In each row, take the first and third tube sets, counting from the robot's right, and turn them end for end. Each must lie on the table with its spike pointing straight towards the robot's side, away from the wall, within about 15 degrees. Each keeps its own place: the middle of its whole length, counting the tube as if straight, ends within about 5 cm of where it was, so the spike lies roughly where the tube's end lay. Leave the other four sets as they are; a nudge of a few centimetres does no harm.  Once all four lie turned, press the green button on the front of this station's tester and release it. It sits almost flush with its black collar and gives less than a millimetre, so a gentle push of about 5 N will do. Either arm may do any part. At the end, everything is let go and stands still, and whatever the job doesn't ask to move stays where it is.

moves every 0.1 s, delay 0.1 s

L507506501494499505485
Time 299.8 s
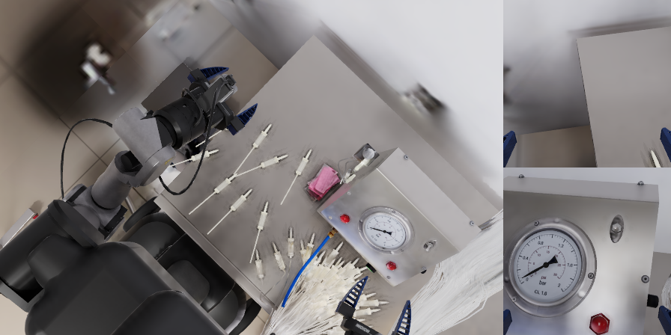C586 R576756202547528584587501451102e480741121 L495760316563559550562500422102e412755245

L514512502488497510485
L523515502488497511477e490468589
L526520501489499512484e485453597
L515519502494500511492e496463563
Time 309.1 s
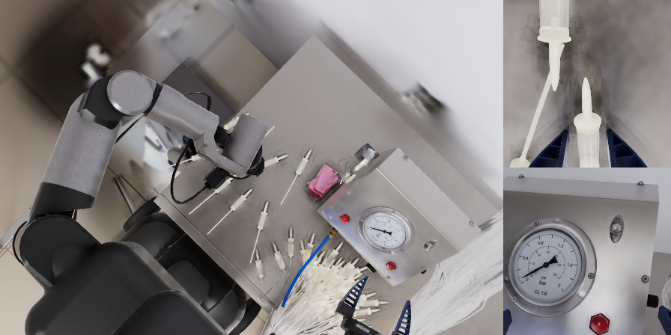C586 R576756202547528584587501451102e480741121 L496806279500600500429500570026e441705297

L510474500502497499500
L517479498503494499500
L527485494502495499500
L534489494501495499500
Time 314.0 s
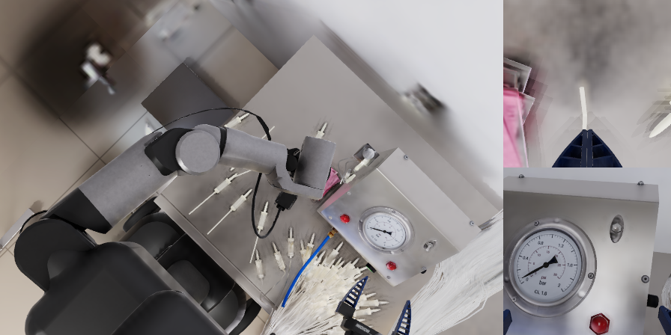C586 R576756202547528584587501451102e480741121 L535799273504600508413500548000e472707273

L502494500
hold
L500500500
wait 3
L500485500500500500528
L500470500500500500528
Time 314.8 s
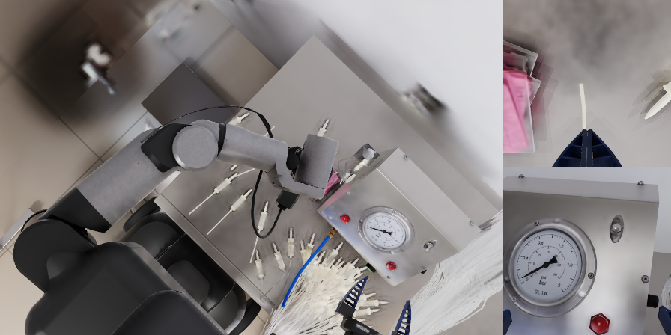C586 R576756202547528584587501451102e480741121 L535797273504600507413500548005e472704275

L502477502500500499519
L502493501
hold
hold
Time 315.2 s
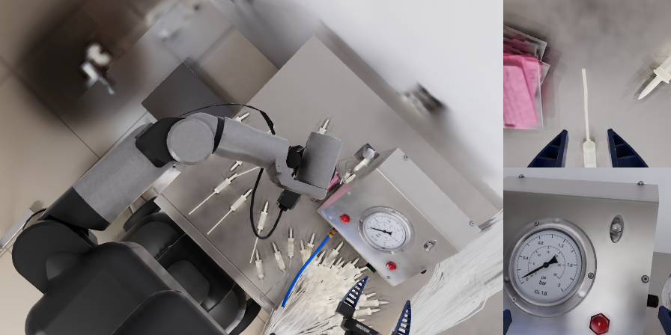C586 R576756202547528584587501451102e480741121 L536790273504600507413500549028e470700278

L505502512502500493500
L510504523504500487500
L503504519503500492500
L503504514502501495500
L507503516501501495500
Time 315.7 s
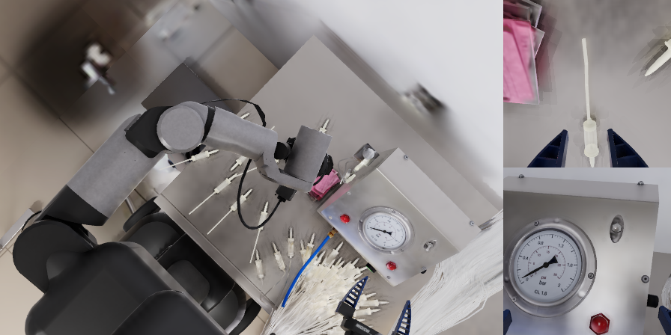C586 R576756202547528584587501451102e480741121 L539791280517598511413509549028e466700282

L504504518501500496500
L504503514501499496500
L504502511501500497500
L502502510501500497500
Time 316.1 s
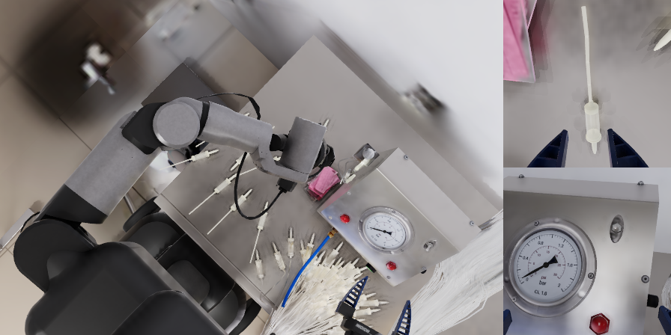C586 R576756202547528584587501451102e480741121 L541792285523597512414514550028e464701284

L502502509
L501502507501500498500
L502502506
L501502506501500499500
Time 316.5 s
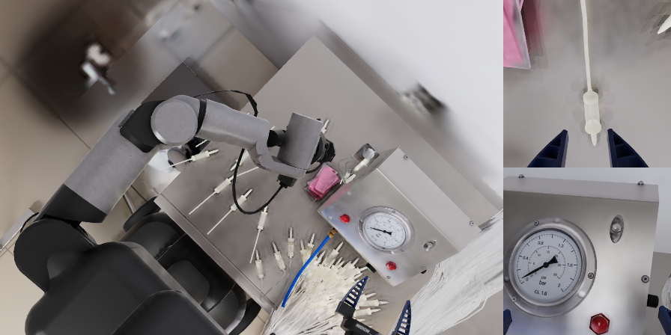C586 R576756202547528584587501451102e480741121 L542793288526596514415516550028e463702285

L502502507501500498500
L501501504
L499501502
hold
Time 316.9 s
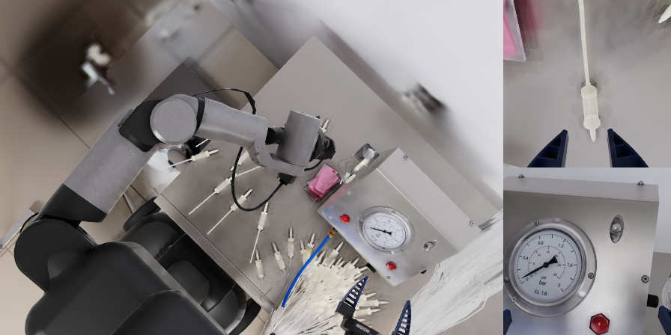C586 R576756202547528584587501451102e480741121 L543793290528595514415517551028e463702285

hold
L502509502500499500500
L504518504500498500500
L505525504
L506526503499499501500
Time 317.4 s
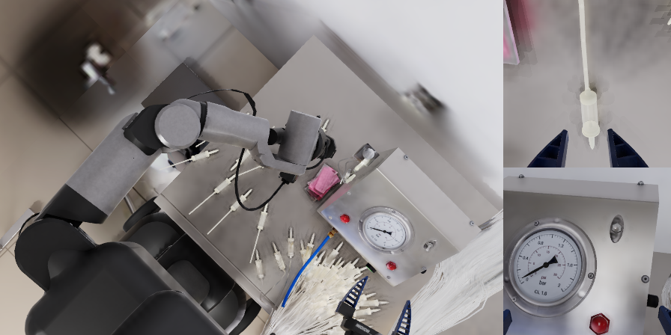C586 R576756202547528584587501451102e480741121 L544798291528595515415517549028e464705283

L504521502
L504516501
L503510501
L502507500
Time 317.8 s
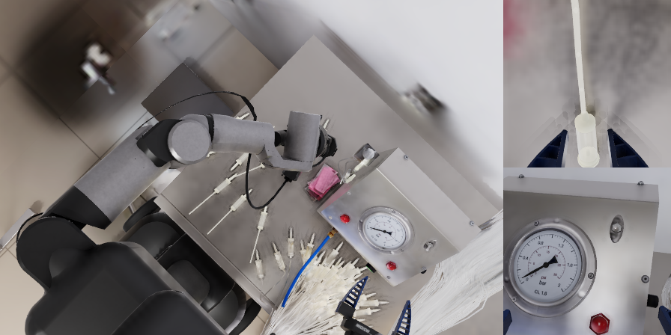C586 R576756202547528584587501451102e480741121 L546806292527595515414517549028e468711277

L501503500500500500472
L501501499500500500472
L501500499500500500486
L500500500500500500492
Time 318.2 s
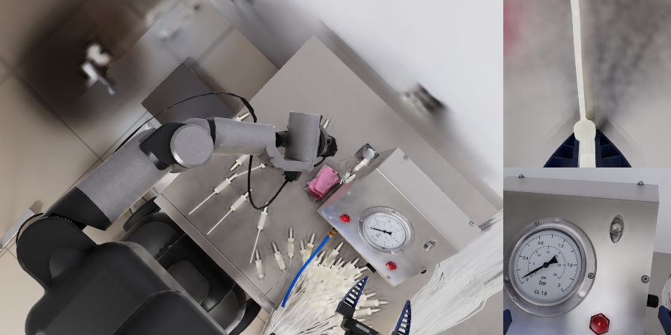C586 R576756202547528584587501451102e480741121 L547807292527595515414517549010e468712275

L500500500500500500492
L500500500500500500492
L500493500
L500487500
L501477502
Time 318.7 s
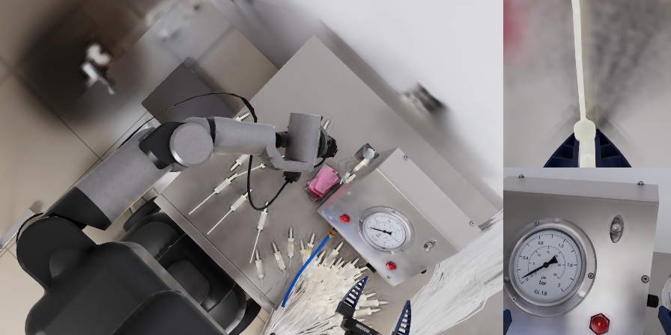C586 R576756202547528584587501451102e480741121 L546805292527595514414517548010e468711276

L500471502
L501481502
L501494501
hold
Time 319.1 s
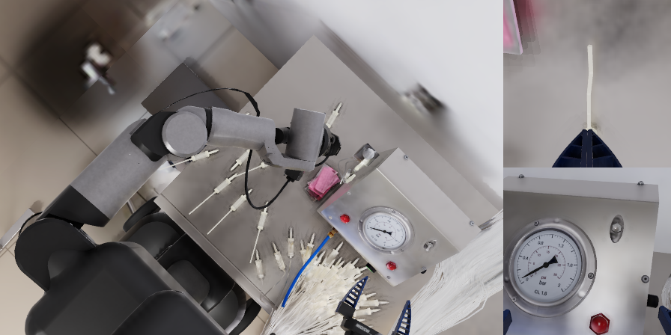C586 R576756202547528584587501451102e480741121 L547797292527595514414517549000e467706280

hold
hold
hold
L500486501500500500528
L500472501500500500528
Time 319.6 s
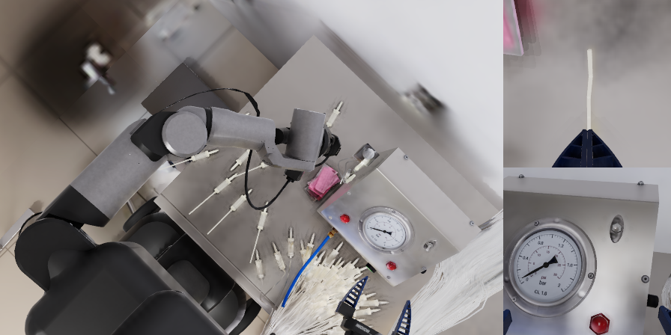C586 R576756202547528584587501451102e480741121 L546796292526595514414516549009e466705281

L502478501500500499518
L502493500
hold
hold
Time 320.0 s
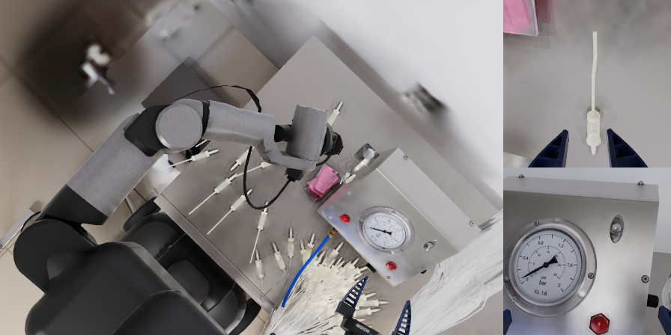C586 R576756202547528584587501451102e480741121 L547790292527595514414517549027e466702282

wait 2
L502510502505504499500
L505520504509509498500
L504527503510511499492
L504526505511510499492
L504524505510508500492
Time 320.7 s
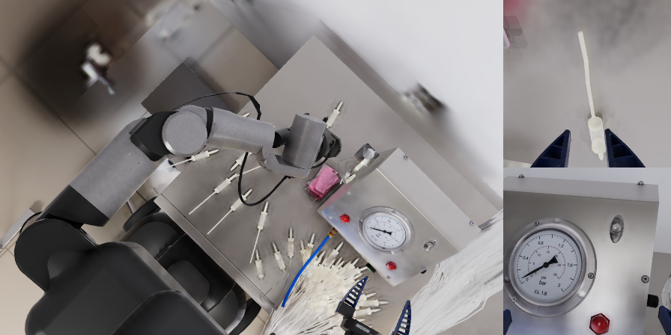C586 R576756202547528584587501451102e480741121 L549798295532592523421512560022e467706280

L504523504508507500500
L503513502504504500500
L501509502
L504508503
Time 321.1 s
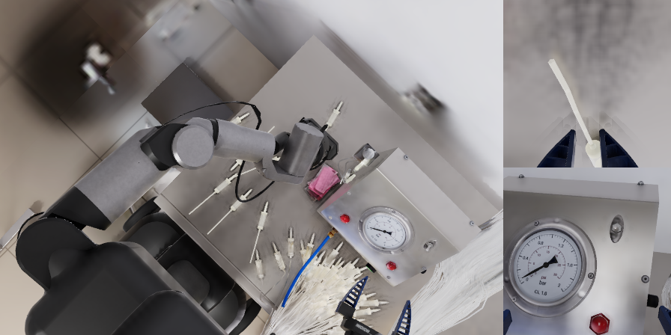C586 R576756202547528584587501451102e480741121 L550805296534590529426506567017e469711275

L502507501
L502504499
L501502500500500500484
L501501499500500500484
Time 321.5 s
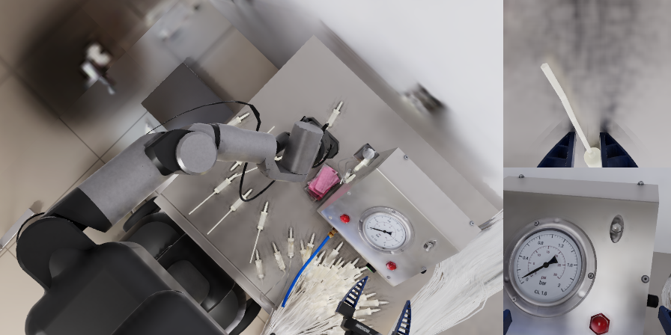C586 R576756202547528584587501451102e480741121 L551807297534590529426506567005e470712273

hold
hold
hold
hold
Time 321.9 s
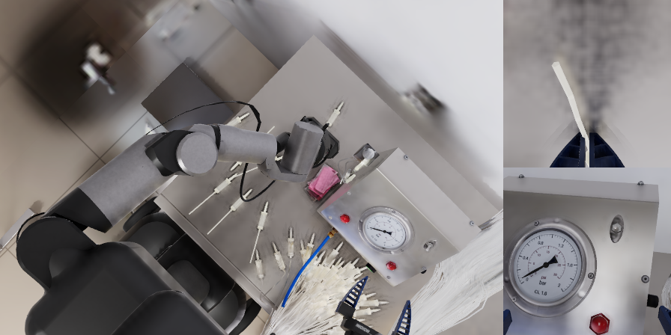C586 R576756202547528584587501451102e480741121 L551807297533590529426506567003e470713273

L500499498
L499498498
L497498496499500500499
L495498497499500501499
L495497497
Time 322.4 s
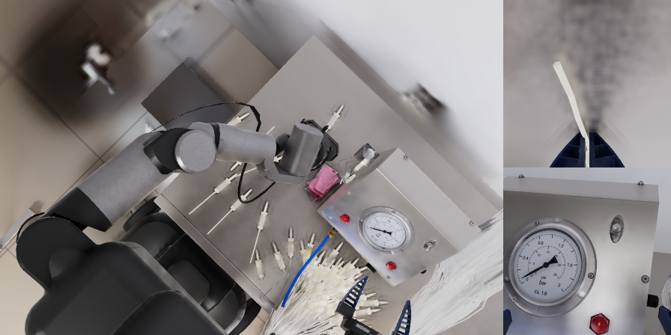C586 R576756202547528584587501451102e480741121 L550807295533590527427507568003e469712274

L496497498499499501499
L496498498
L496497498500500501499
L496497498500500501499
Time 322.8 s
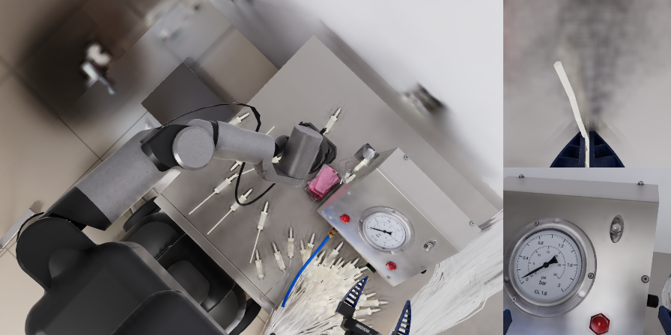C586 R576756202547528584587501451102e480741121 L549807293532591526426507567003e468711276

L497498500
L499499502
L500499503
L500498503
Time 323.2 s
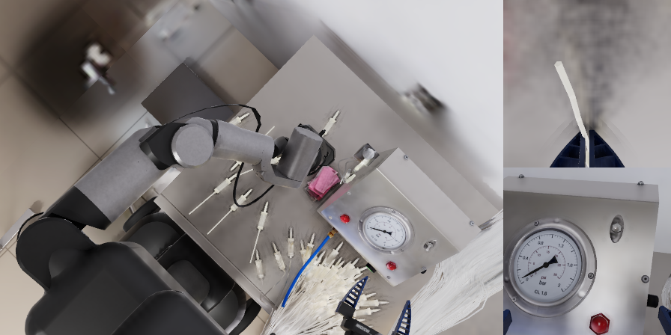C586 R576756202547528584587501451102e480741121 L548807292531591526426507567003e468710277

L500499502
L500499502
L500499502
L500499502
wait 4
L494500493498500502499
L488500486497500504499
L484500476496500505499
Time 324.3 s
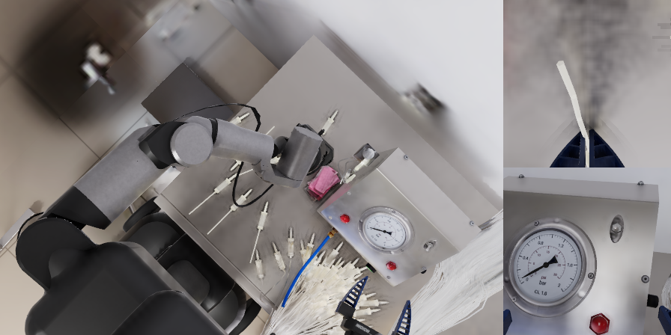C586 R576756202547528584587501451102e480741121 L545806290528593524426505567002e467710278

L480499471495500506499
L485499478496501505499
L485499479496501505499
L481500474495500506499
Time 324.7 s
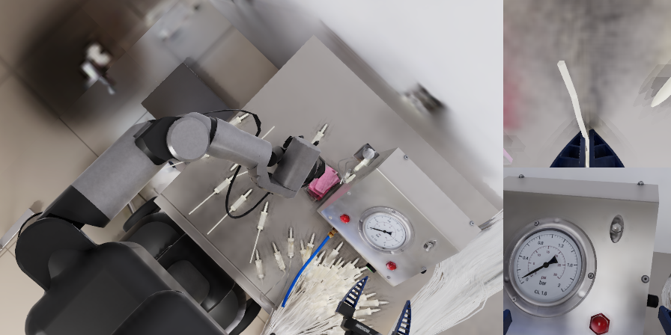C586 R576756202547528584587501451102e480741121 L537806281521596519425503567002e466708280

L484500476495500504499
L484499477495500504499
L479500473495500506499
L486500478496500505499e497506500
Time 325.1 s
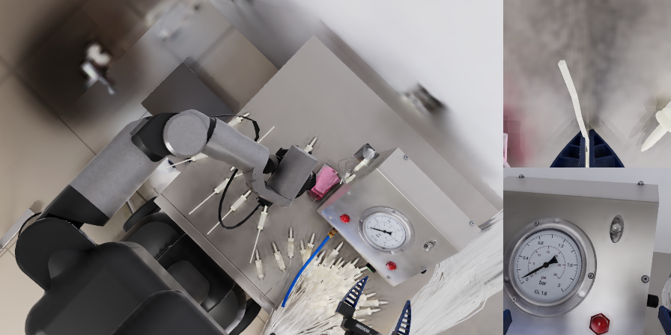C586 R576756202547528584587501451102e480741121 L529806270513598512425502566002e465707281

L490500484497500503499e497507500
L489502482497500503499
L492502488498500502517
L498501495499500501517
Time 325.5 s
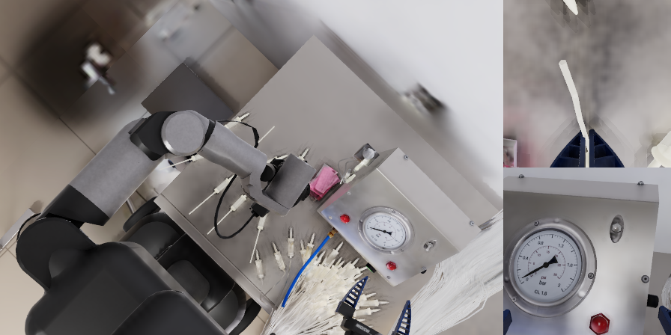C586 R576756202547528584587501451102e480741121 L526806266509599510425500566005e465709281

L499501497499500500511
L500501497
L500501498
hold
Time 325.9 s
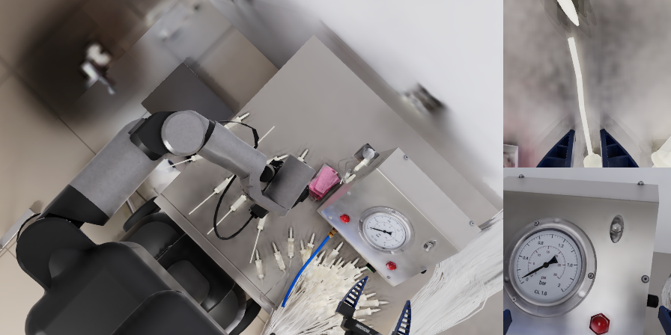C586 R576756202547528584587501451102e480741121 L525807265509599509425500566018e465708281

hold
L501489500498499502507
L501479501497499503507
L510471511497498503507
L514470517496498504505
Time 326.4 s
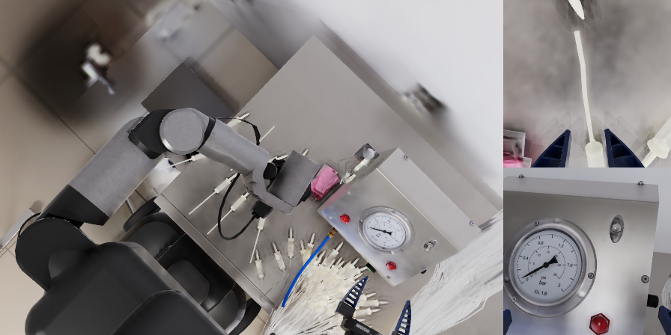C586 R576756202547528584587501451102e480741121 L526801265505600506424500565025e465706281

L514480515497498502500
L509492508498499501500
L504497504
L504497504499500501500
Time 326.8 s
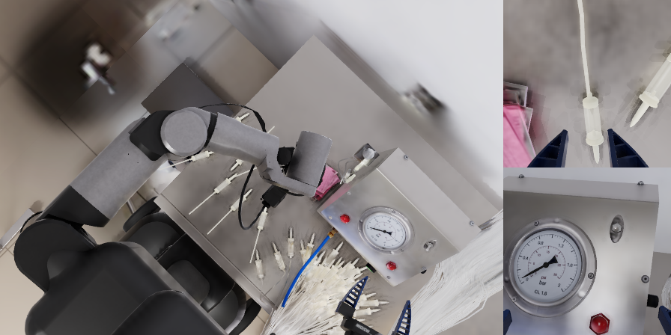C586 R576756202547528584587501451102e480741121 L530795271502600502423500564028e468703280

L504497503
L504497503499499501500
L504497503
L503498502
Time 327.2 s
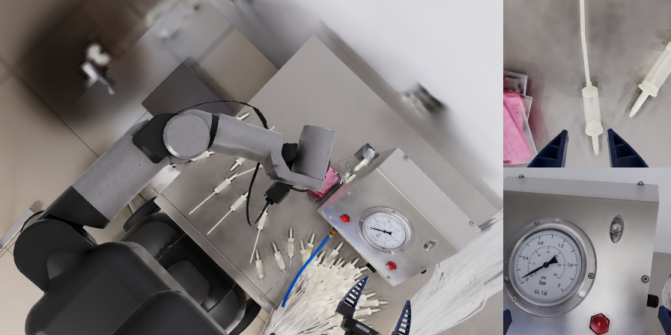C586 R576756202547528584587501451102e480741121 L531794272501600501423500563028e469703279

Le504494498
Le503494498
hold
hold
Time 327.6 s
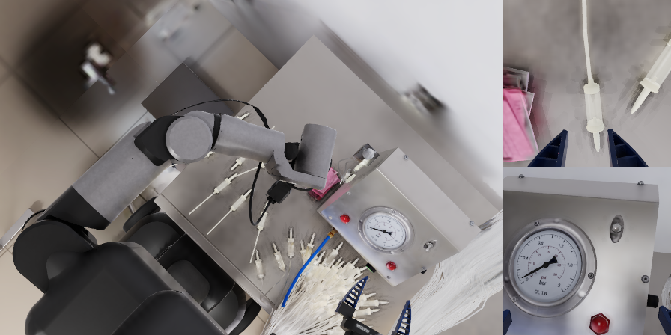C586 R576756202547528584587501451102e480741121 L532794272500600500423500563028e470702278

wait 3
L499509502500498501500
L499518504500496501500
L499514501
L499513500499498500500
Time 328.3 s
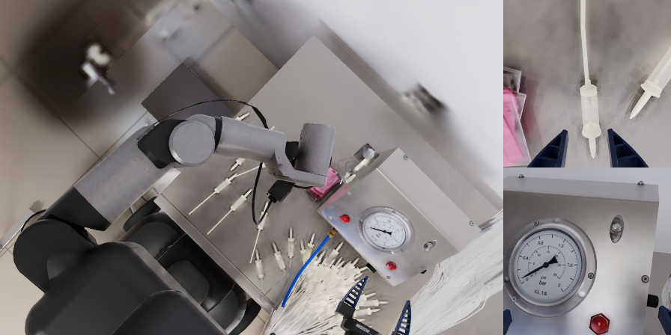C586 R576756202547528584587501451102e480741121 L532797274500600500420499561028e471704276

L500514500
L498515500500499500500
L499512500
L499510500
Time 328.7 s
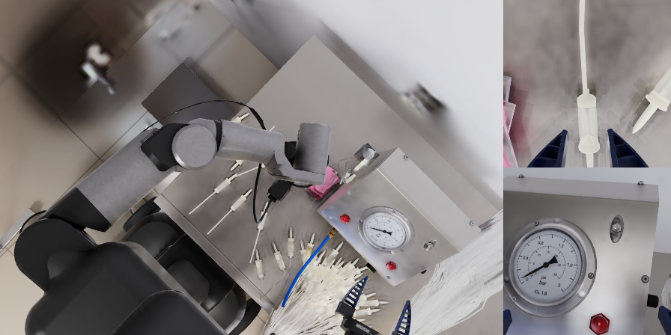C586 R576756202547528584587501451102e480741121 L532803274500600500419500559028e471707274

L500508499
L500507499
L500507499
L499506499
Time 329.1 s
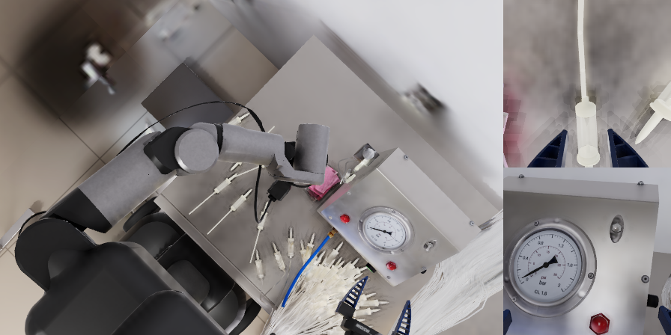C586 R576756202547528584587501451102e480741121 L532805274500600500419500559028e471709273

L499506498
L500506499
L500504499500499500482
L500501499500499500482
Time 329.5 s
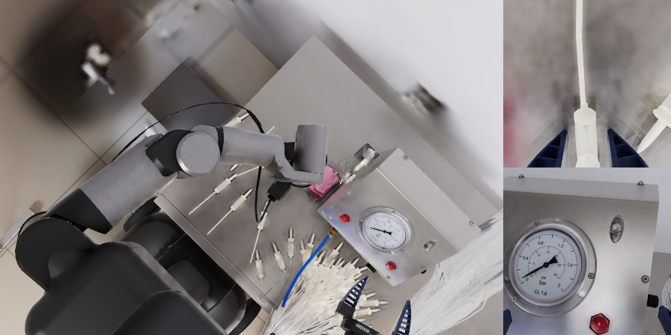C586 R576756202547528584587501451102e480741121 L532807274500600500419500559024e472710272

L500501499500500500491
hold
hold
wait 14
L500493500
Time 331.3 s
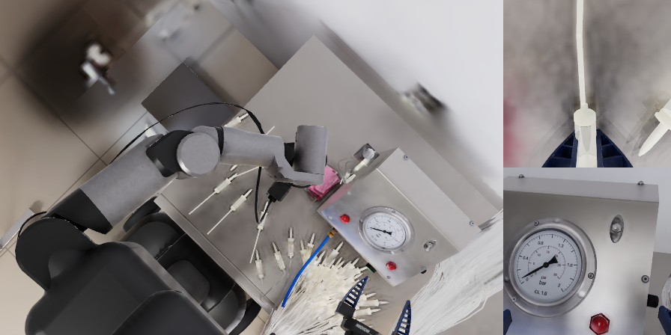C586 R576756202547528584587501451102e480741121 L532807274500600500419500558011e472710272

L500487500
L500477502
L500470501
L501480501
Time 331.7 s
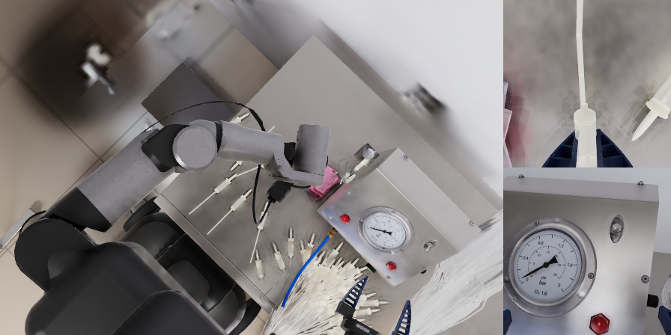C586 R576756202547528584587501451102e480741121 L531800274500600500419500558011e471707275

L502493501
hold
hold
hold
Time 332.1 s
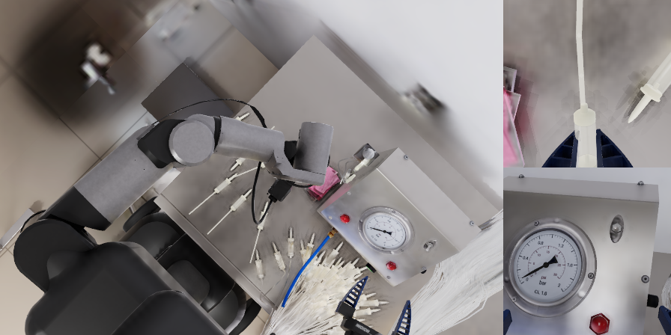C586 R576756202547528584587501451102e480741121 L532798274500600500419500558011e470704277

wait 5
L493499490498492499500
L487498480496484497500
L483498478495483496500
L482499478495484497500
L489500488497491498500
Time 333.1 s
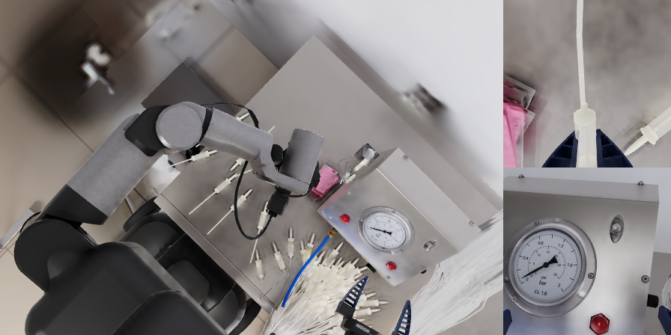C586 R576756202547528584587501451102e480741121 L527797266505600495408507538011e465703283

L496501497498476501500
L499501502497455503500
L500501501497450503500
L499501500497448503500e497511499
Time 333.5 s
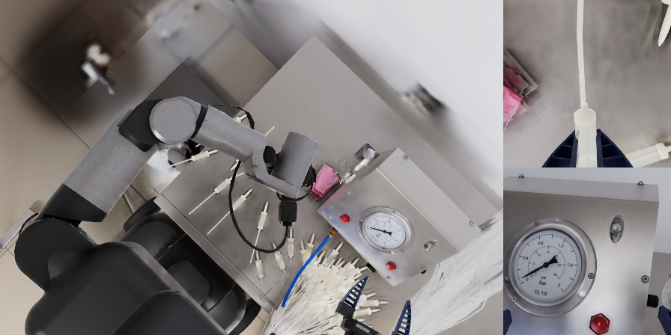C586 R576756202547528584587501451102e480741121 L525797264506600494402505480011e462704285

L499501500496448503500e496513499
L499501498495448503500
L500501499496448504500
L500501500497448504500
